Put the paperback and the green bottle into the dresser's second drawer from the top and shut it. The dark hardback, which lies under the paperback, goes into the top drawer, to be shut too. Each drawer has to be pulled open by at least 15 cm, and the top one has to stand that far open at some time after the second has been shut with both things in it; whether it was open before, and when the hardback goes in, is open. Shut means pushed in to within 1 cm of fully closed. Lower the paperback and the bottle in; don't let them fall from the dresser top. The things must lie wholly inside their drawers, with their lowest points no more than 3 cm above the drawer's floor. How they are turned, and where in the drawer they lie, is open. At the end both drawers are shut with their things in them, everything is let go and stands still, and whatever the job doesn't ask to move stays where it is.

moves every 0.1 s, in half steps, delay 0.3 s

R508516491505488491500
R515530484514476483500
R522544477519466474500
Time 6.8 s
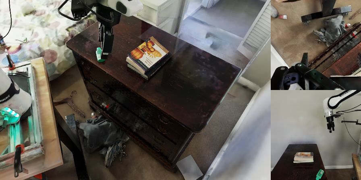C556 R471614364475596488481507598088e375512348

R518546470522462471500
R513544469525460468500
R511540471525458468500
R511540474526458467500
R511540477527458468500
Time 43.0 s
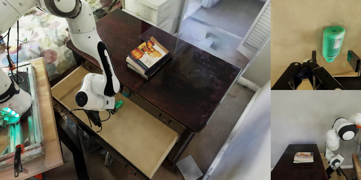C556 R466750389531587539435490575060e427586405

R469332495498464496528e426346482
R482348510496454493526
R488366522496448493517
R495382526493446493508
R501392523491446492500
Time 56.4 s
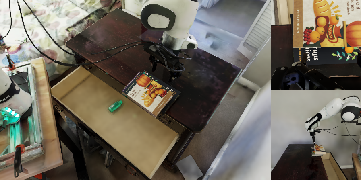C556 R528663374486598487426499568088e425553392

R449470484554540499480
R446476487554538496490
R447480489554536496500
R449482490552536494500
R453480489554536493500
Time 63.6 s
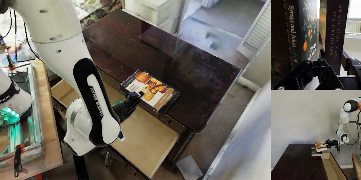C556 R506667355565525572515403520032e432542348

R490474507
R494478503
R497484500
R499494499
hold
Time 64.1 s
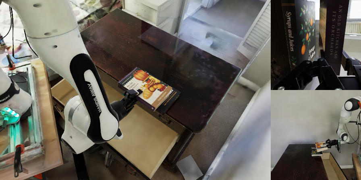C556 R504665356564526572518404519032e430539348

R501506499
R503508500
R503508500
R503506500
R503506500
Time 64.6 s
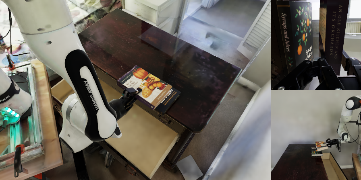C556 R504663356564526572518404519031e428537348

R503506500
R503506500
R503506500
R477502486494498503490
R451498473492496506490
R428490459487496507490
R438482466492500506490
R433470466489500506490
R426464471489500506490
R414462468487498507490
R433462478492500503490
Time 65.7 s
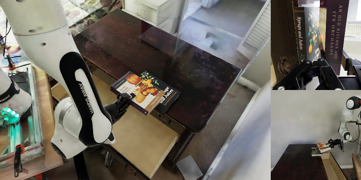C556 R495666350560534572523406525031e425535346

R433478478489500506490
R430496478485500507490
R424510475481498512490
R439534483481500512490
R459554491482500510490
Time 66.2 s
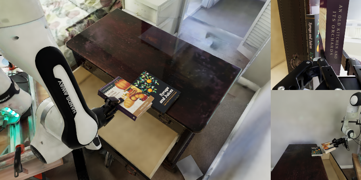C556 R484664343557543570528410532031e419529344

R473572499482498510490
R484560502486498506490
R493574502485500507490e544536514
R500586500483500509490e554546516
R506598497483500509490
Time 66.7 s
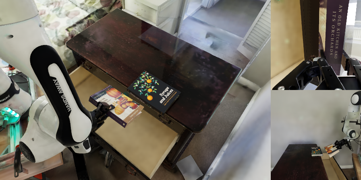C556 R474674340551556565537417543031e419529346

R508578494486500506490
R511582494487500505490
R514588494487500505490
R517598500487500505490
R513580498492500503490
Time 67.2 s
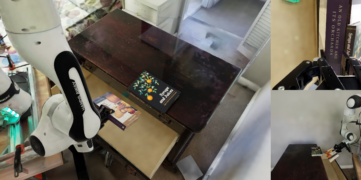C556 R473687342547564560542423549031e427536349

R516584504493500502490
R520588508494500500490
R526594513493500499490
R521576509
R524578515
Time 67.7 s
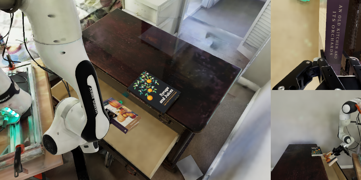C556 R475701344545568558544427552031e435547353

R529578519
R535580525
R540584533
R543584538
R542578537
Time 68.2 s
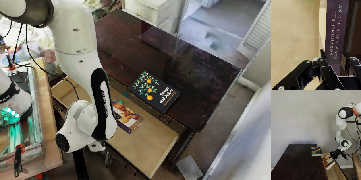C556 R479712348544569557544428553031e441557356

R545578540
R545578543
R542574540
R542578543
R544580544
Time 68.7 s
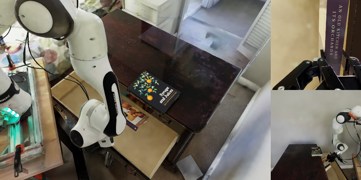C556 R487725357545568557543427553031e446568359

R536572537
R533566532
R529562528
R517556511494506506536
R507552498490506507536
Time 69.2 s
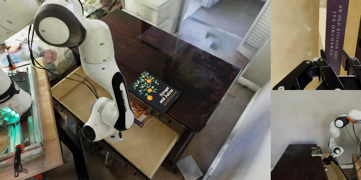C556 R495737367545568558542427554031e448579363

R495560485486504512536
R488572478482504513529
R488562483486504512520
R484564482486502512515
R483564481483502512506
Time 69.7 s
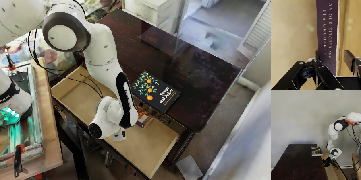C556 R497744368543572555545431556052e448585365

R481560479483502512500
R485548483488502510500e499534507
R484536482489502509500
R481526479490504507500
R480520478492502506500
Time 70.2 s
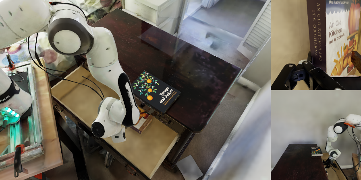C556 R494753365538579548549439562072e448591367

R477518478492502506500
R477516478493502507500
R474516475493502507500
R474514475493502507500
R475512479493502507500
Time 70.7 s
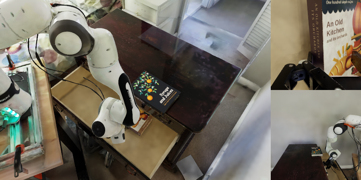C556 R493754363537581546551442563072e448592368

R478510485494500506500
R480508489496500504500
R480508489496500504500
R480508489496500504500
R480508489496500504500
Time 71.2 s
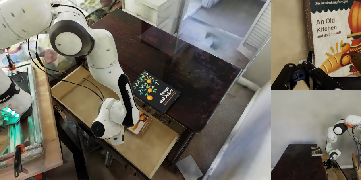C556 R492755361536582544552443564072e448592368

R481508491
R486506495
R486506495
R486506495
R489506495
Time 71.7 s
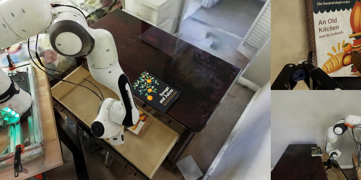C556 R491755360536583543552444564072e448592368

R491504495
R496502496
hold
hold
hold
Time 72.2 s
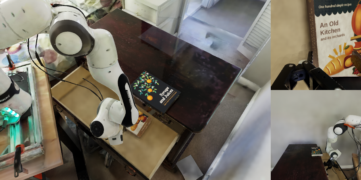C556 R490756360534584542553446565072e448592368

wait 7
R497452494
R491404486
R486360468499494499500
R483328451497492494500
R489356468500494494500
R489358465500488489500
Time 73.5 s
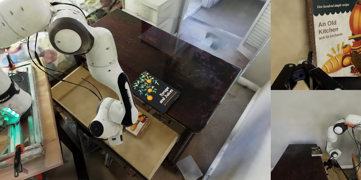C556 R489753358533585542552447567072e448589368

R485362458497480486500
R483364434495472482460
R486364415494468480460
R491394414497470477460
R492424418499474477460
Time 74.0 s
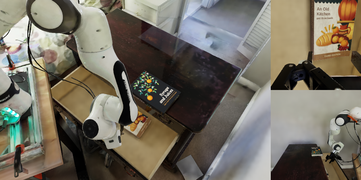C556 R487729343531587539543450575070e445569365

R492454424502476477460
R497474445504482482460
R501484441504482482469
R504490435501480482478
R508496422499478480488
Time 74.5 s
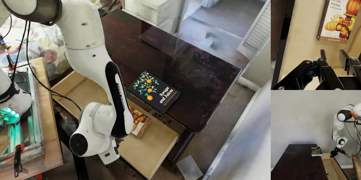C556 R484716325533585540525451583022e443560358

R514500433501482482500
R515506426499480480500
R515508420499478480500
R515510412498476479500
R516508425501480482500e508532430
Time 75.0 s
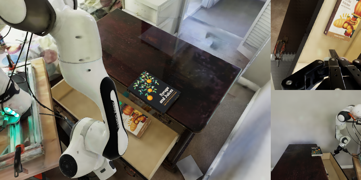C556 R481714313535584543514451586000e444561351

R519524427499480480500e509546423
R524538429499476477500
R528550424499472475500
R525546444501478479500
R532564464501480479500
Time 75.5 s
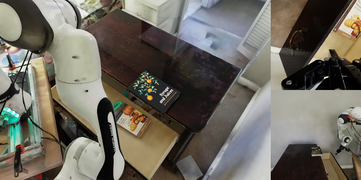C556 R480716297537582545497453588000e446568340

R536580482501480479500
R545594493501478476500
R544582495501484479500
R552584500499484475500
R558584506498482473500
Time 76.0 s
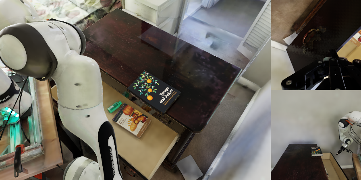C556 R481726290537579548482455587000e447579331

R563576510498482473500
R567554522496480472500
R572534535494480472500
R582516550492478470500
R588504561489478471500e503502514
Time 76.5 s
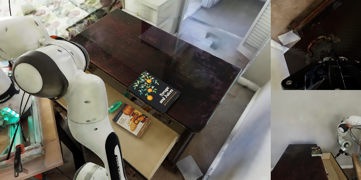C556 R486741293537577551467459585000e448591329

R576500550491484478500e503498511
R587498566492486476500
R593494577492486476500
R600492586492486473500
R590488577494488478500
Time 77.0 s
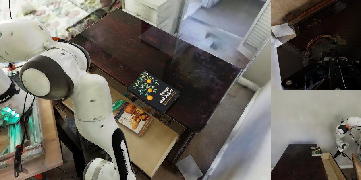C556 R493744300537577552452468581000e449595331

R591486581494488478500
R593486582494486478500
R594486587492486476500
R583486573494490478500
R585486576495488476500
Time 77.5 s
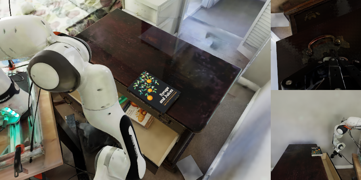C556 R503744311538576552442476578000e450595337

R587486580495486476500
R591486584495486476500
R583486576495488479500
R587486580497488477500
R590488585495486476500
